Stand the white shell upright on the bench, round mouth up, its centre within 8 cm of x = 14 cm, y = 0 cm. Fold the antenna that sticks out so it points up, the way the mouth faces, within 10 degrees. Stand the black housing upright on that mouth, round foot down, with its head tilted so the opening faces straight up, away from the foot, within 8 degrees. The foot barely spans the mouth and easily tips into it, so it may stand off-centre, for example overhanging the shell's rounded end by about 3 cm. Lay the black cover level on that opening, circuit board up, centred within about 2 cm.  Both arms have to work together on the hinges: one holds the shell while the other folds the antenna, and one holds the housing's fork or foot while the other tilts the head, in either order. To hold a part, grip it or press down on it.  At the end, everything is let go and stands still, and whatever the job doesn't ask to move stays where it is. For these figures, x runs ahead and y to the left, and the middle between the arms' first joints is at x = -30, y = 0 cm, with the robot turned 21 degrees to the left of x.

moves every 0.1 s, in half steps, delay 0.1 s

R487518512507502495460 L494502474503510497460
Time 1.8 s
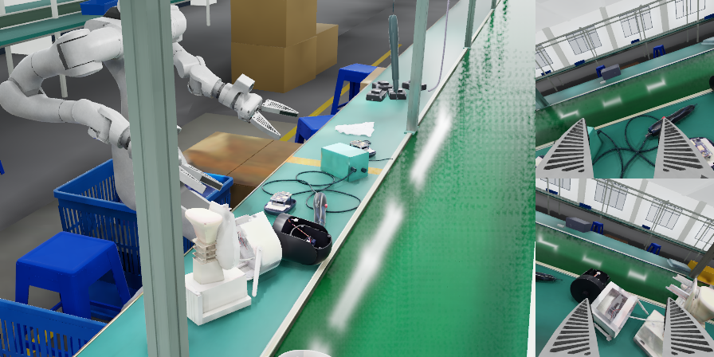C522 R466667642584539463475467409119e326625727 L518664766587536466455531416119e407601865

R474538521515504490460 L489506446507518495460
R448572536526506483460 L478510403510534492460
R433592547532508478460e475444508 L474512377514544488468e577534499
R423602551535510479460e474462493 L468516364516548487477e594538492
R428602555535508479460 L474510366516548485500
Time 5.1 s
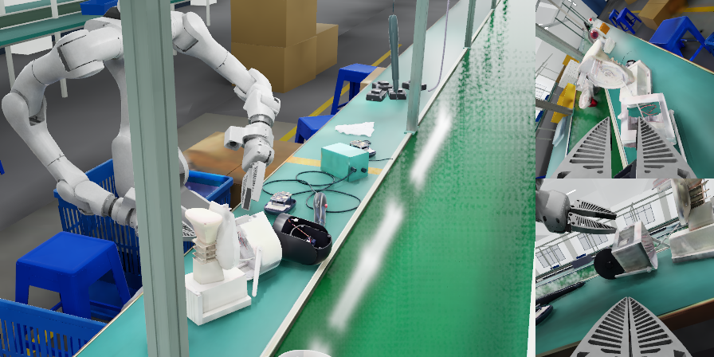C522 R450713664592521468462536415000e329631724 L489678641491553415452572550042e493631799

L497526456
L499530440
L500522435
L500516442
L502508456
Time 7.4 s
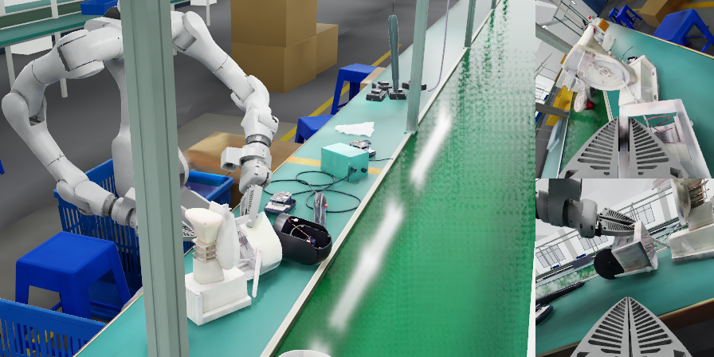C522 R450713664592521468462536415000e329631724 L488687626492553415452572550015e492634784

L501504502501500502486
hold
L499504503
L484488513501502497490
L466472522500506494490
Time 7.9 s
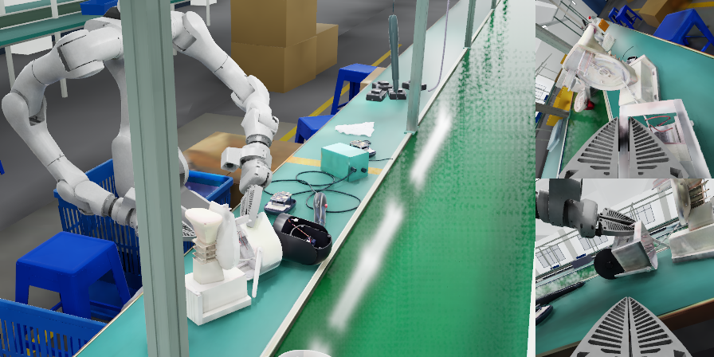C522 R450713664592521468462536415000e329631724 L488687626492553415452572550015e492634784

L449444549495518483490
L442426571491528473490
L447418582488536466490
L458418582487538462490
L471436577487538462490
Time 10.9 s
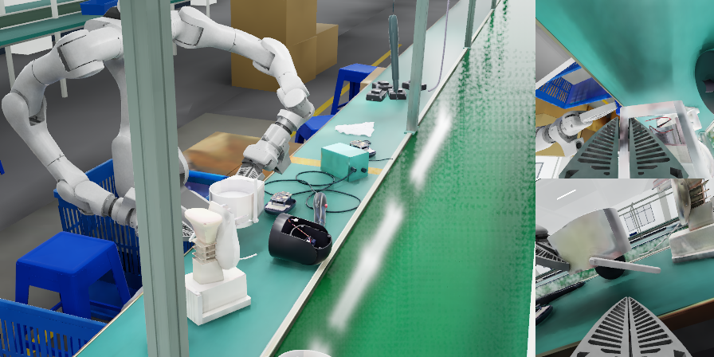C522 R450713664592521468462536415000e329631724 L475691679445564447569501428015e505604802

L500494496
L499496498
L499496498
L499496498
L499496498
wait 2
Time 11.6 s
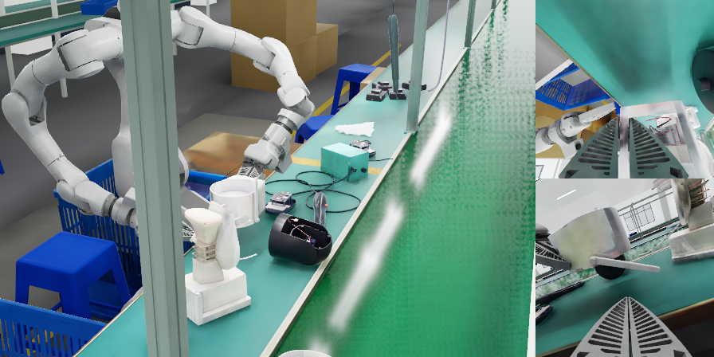C522 R450713664592521468462536415000e329632724 L476691678445565447569500428015e505604801

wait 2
R510498483500498500500
R519494466500494500500
R535484443500492500500
R549480435500492500500
R525456438
R493434445
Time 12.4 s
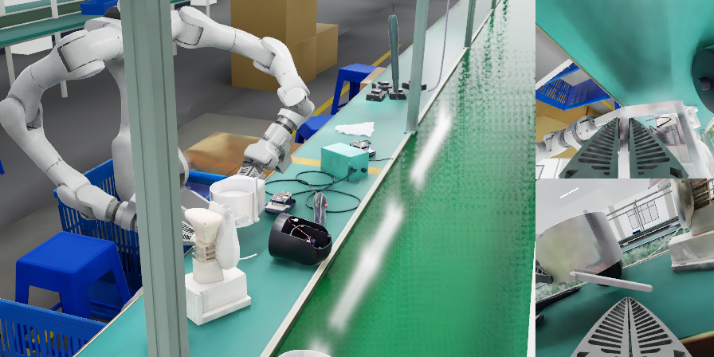C522 R456709653594521472466537414000e327634717 L476690678445565447569500427015e505604801

R479422465
R481418480
R490414496
R497412510
R509414527e482444529
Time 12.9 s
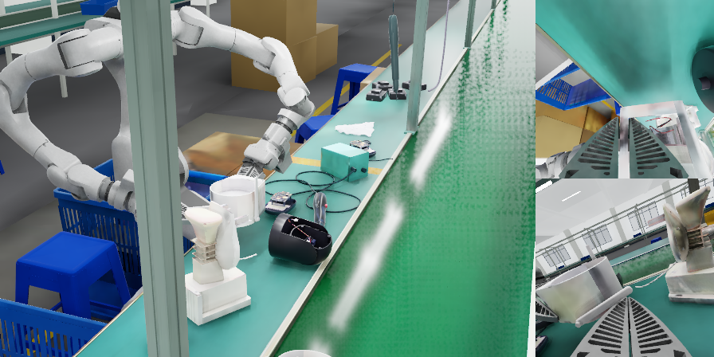C522 R455689646594520472467537413000e318625714 L476690678445565447569499427014e505604801

R514420535e492448538
R521434546
R526446554
R527462550
R523474545
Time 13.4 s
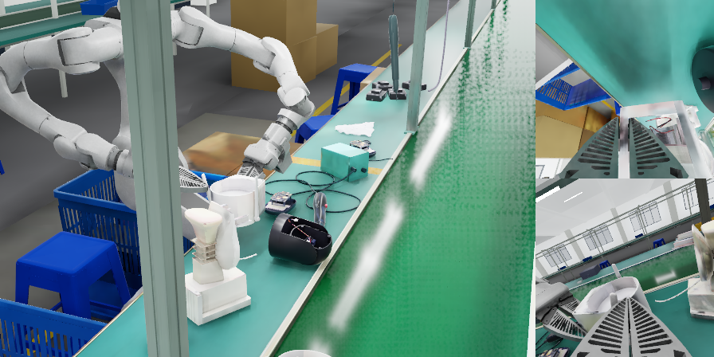C522 R460671657594521473467537413000e316614720 L476690678445565447569499427014e505604801

R515486533
R510492520
R504498509
hold
R479498491
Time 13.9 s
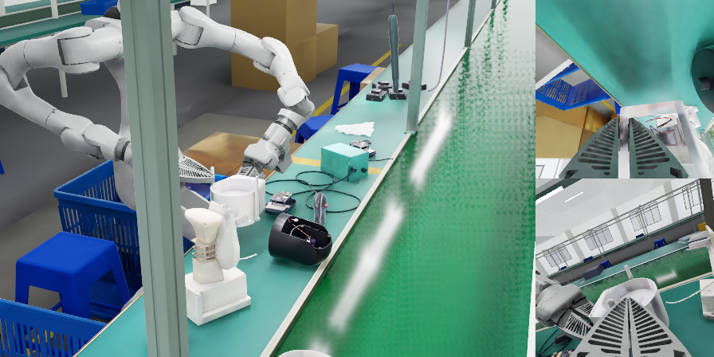C522 R464668663594521473467537413000e316611723 L476690678445565447569499427014e505604801

R458496481
R455496479
R462500485
R478502494
R491504499e504494509
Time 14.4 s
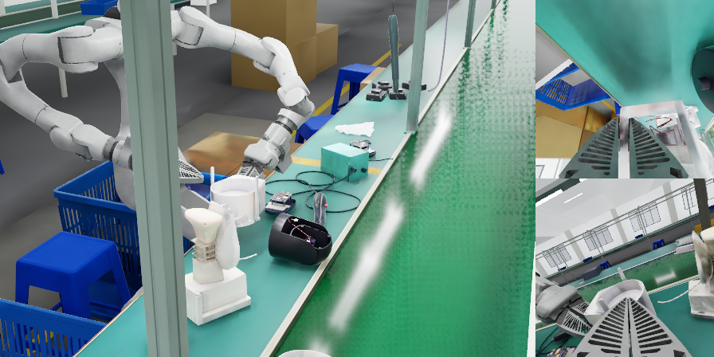C522 R456667659594521472466537413000e314606722 L476690678445565447569499427014e505604801

R496502502e506498510
R497504499
R497504499
hold
hold
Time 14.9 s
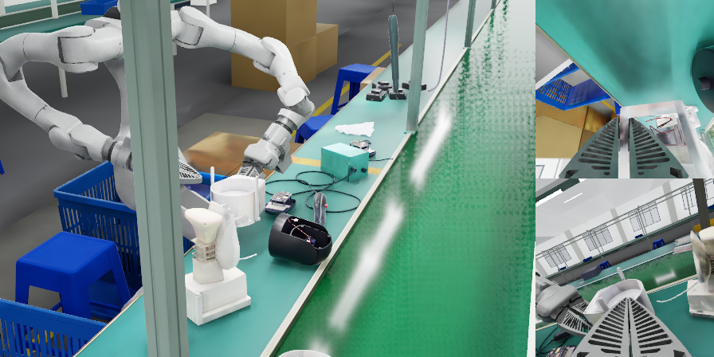C522 R456667659594521472466537413000e314605723 L476690678445565447569499427014e505604801

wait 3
L500516500
L500534500500502500490
L499562503501506502490
L498578505501508502490e501520454
L498586505501508502490e500520446
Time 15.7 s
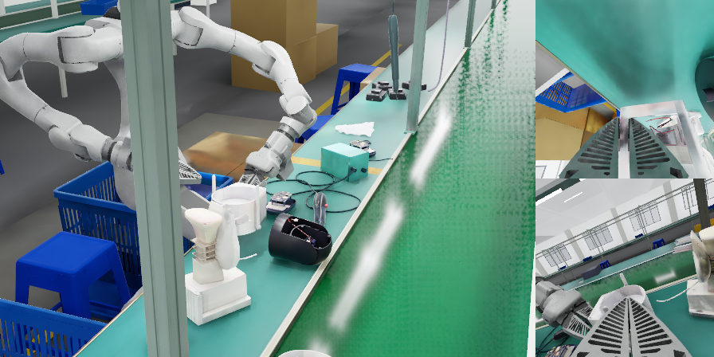C522 R455667659594521473466537413000e315605723 L476699679443565449567501426014e505607798

L510574492498506501490
L508556488
L494546500500504500490
L494526502e501496471
L494514502e505486474
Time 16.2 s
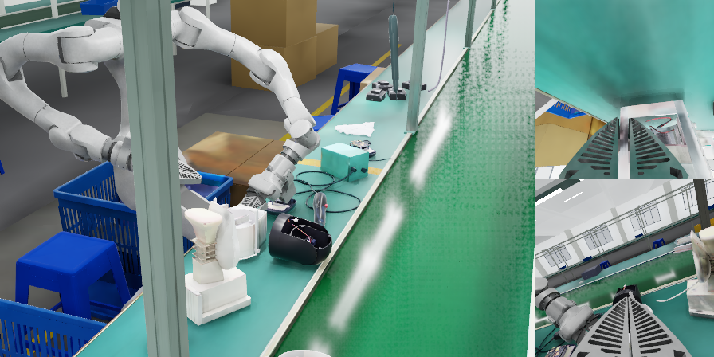C522 R455667659594521473466537413000e315605723 L476715680440565453564502423014e504612788

L516496485
L514494486
L507498491
L507498491
L507498491
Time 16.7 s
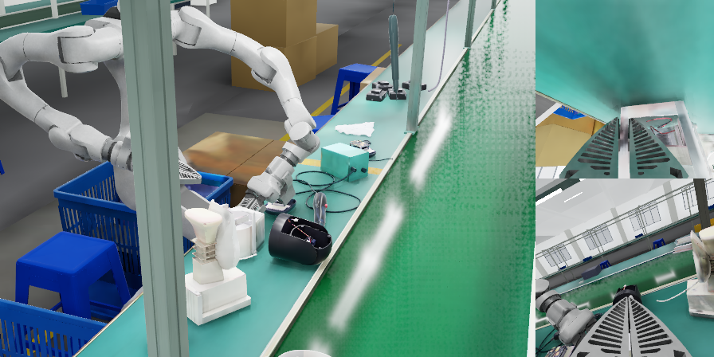C522 R455667659594521473466537413000e315605723 L476716680440565453563502422014e504610786

L506498493
L503500497
hold
hold
hold
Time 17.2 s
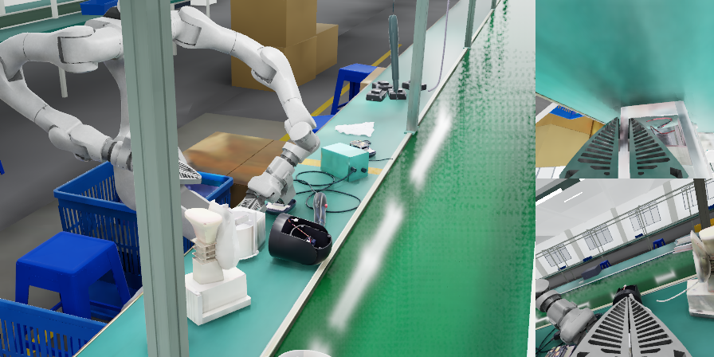C522 R455667659594521473466537413000e315605723 L476715680440565452564501423014e504610786

L500502500500500500539
L500504500500500500539
L499506498501500502531
L497508499501502502507e502490480
L508492514e507474491
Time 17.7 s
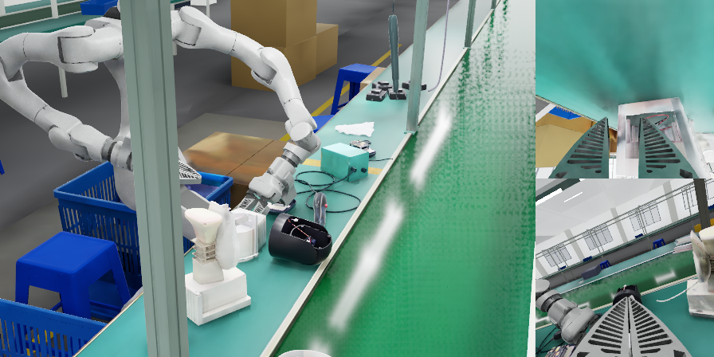C522 R455667659594521473466537413000e315605723 L476716679440564452564502423051e505610786

L531468518
L553446535
L559434554
L552410544506492498500
L537392526509484494500e511396569
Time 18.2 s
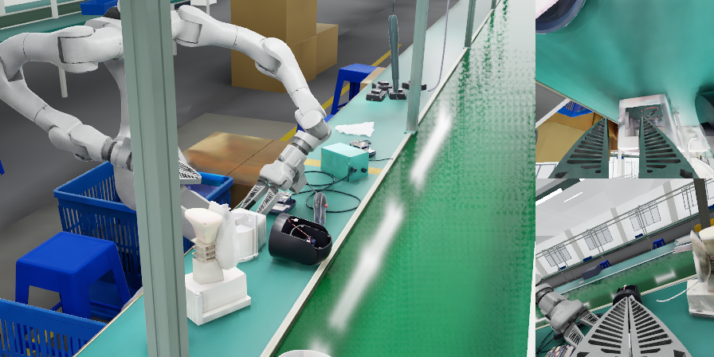C522 R455667659594521473466537413000e315605723 L485705686441564452564502423051e507601790

L534382510510474494500e503384566
L541376494511470491500
L557406466513470490500
L573438440513470490500
L578482421511476491500
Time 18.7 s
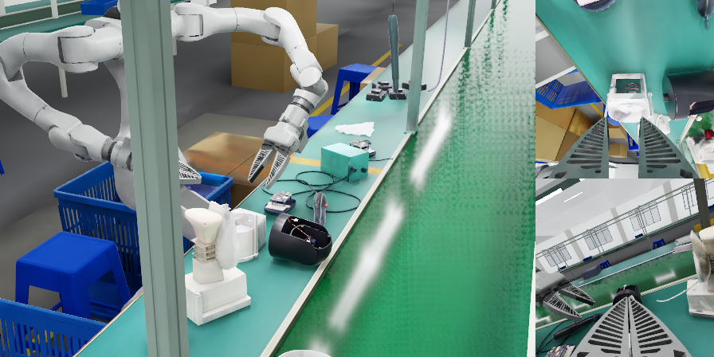C522 R455667659594521473466537413000e315605723 L495680683455571445580505441051e507580800

L579516414510480494500
L566528419507484497500
L553530429507486497500
L535524449506490498500
L519516466504494500500
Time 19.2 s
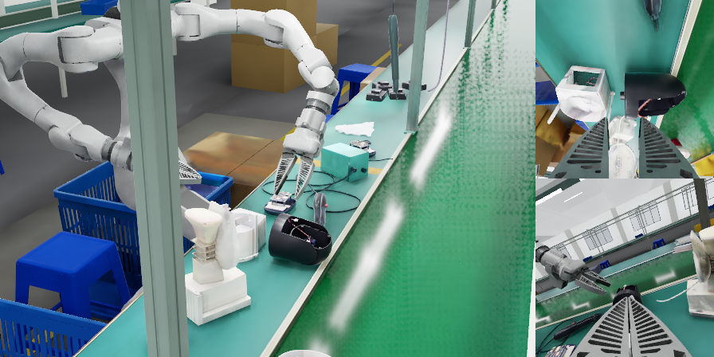C522 R455667659594521473466537413000e315605723 L513682664468576444589504455051e508579782

L507510486
L497504499
L493504505
L493504505
L493502505
L493502505
L493502505
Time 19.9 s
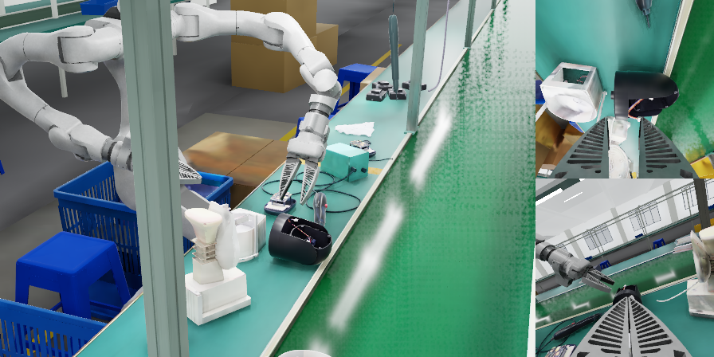C522 R455667659594521473466537413000e315605723 L516683660470577444590504457051e507580777

L493502505
L496500502
hold
hold
hold
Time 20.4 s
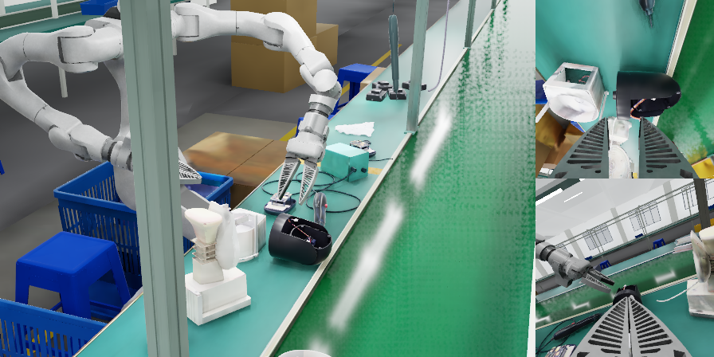C522 R455667659594521473466537413000e315605723 L515683661469577444590505457051e507580777

hold
L496518495
L492534490
L489550483501500497500
L492560475
L495548478
L498532484
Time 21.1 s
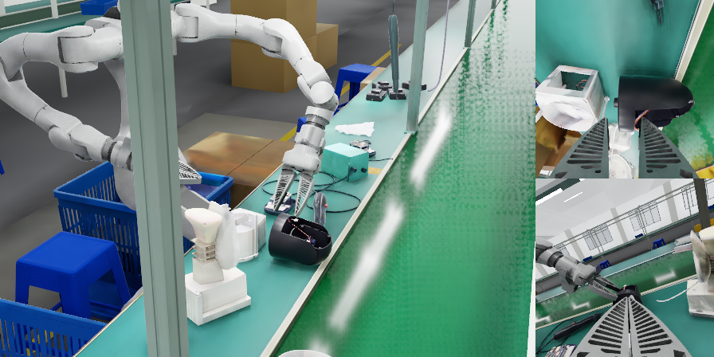C522 R455667659594521473466537413000e315605723 L512693658468578446590506456051e507585773

L506516489
L508508493
L511504495
L511502495
L509502496
L509502496
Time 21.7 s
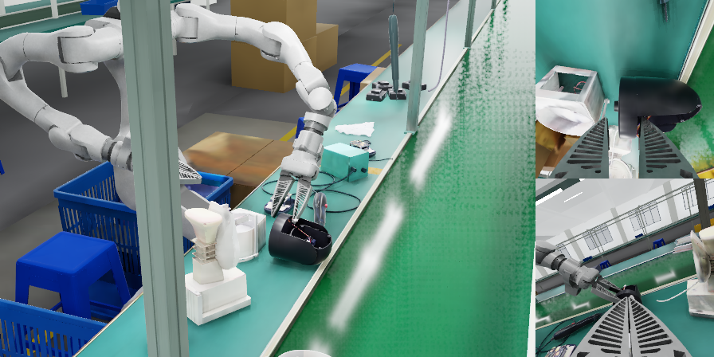C522 R455667659594521473466537413000e315605723 L511695657468578446590506456051e506587771

L507502497
L506500498
hold
hold
hold
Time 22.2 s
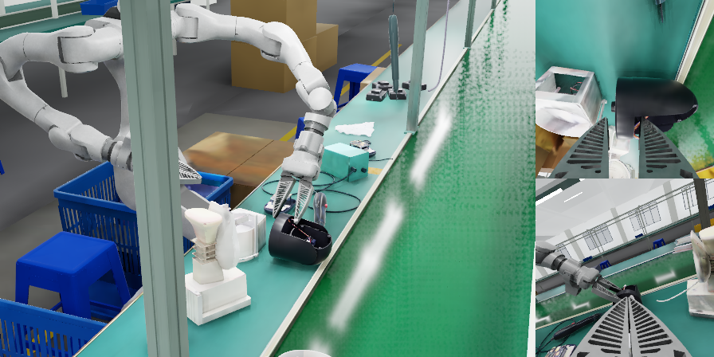C522 R455667659594521473466537413000e315605723 L512696657469578445590505457051e506587771

hold
L500500500502500499460
L500500500502500499460
L502500499502500499467
L503500501500500500471
L501500502500500500471
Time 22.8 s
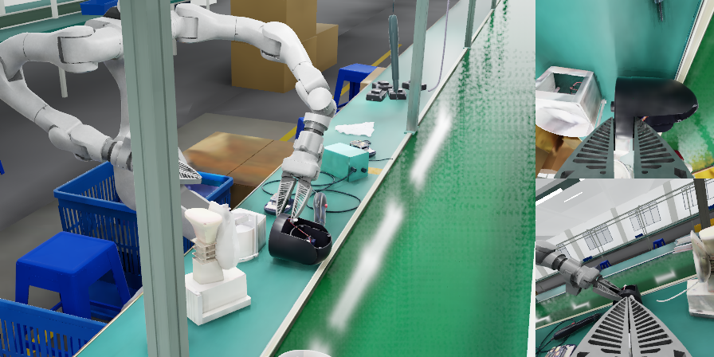C522 R455667659594521473466537413000e315605723 L512696656469578445590505457031e506587771

L499500503500500500471
hold
hold
L501490497500490500490
L503478497500478500490
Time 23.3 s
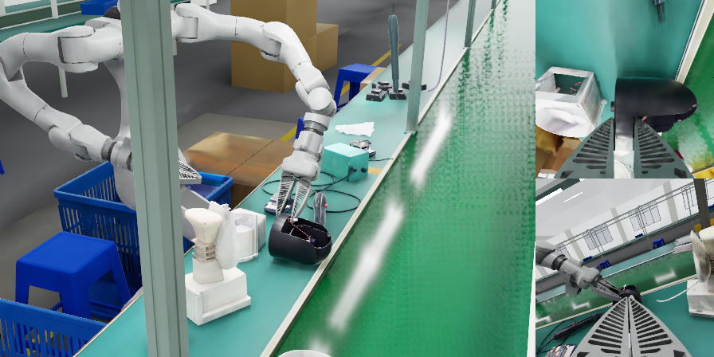C522 R455667659594521473466537413000e315605723 L512696657470578445590505458031e506587772

L503478490500462500490
L504488488500448500490
L498500490501444502490
L494510491502444504490
L494510490501446502490
